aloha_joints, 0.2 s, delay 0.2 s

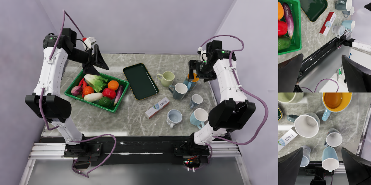R joints -7 95 97 -70 -2 -5, 347 -345 229, 39 0 -92, 0 -100 0, 88. L joints -2 105 119 -85 46 -5, 341 181 316, 22 -72 -65, -17 -69 70, 88. Camera -124 9 863, 51 -2 -86, -1 -100 2
[-0.032, 1.825, 2.073, -1.481, 0.802, -0.085, 1.00, -0.114, 1.662, 1.691, -1.213, -0.040, -0.096, 0.99]

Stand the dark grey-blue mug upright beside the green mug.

[-0.032, 1.825, 2.073, -1.481, 0.802, -0.085, 1.00, -0.114, 1.675, 1.688, -1.218, -0.045, -0.091, 1.00]
